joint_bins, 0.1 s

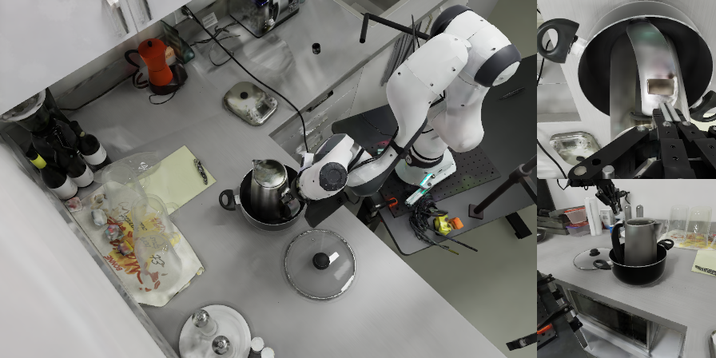R joints 5 -2 5 -135 -33 131 105, 508 9 259, 11 -37 -92, 96 29 -1, 0. Camera 780 503 1447, -17 -42 -89, -93 37 0

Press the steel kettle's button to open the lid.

128 128 129 128 128 128 129 0
